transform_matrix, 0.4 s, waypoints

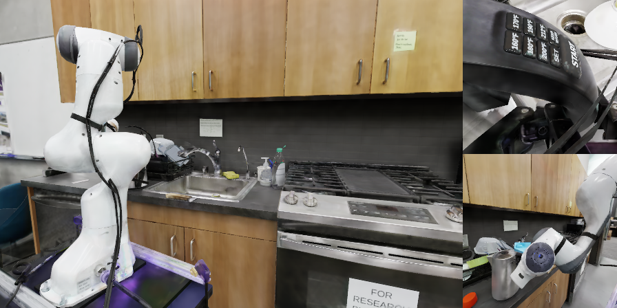R 433 352 253, 73 -27 -63, -38 -92 -5, 30. Camera -374 -591 501, 88 45 -14, 46 -89 0
matrix: 0.570 -0.381 0.728 0.433 -0.276 -0.923 -0.267 0.352 0.774 -0.048 -0.631 0.253; gripper: 0.030

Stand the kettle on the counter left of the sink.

matrix: 0.578 -0.374 0.726 0.434 -0.277 -0.926 -0.257 0.356 0.768 -0.052 -0.638 0.248; gripper: 0.054
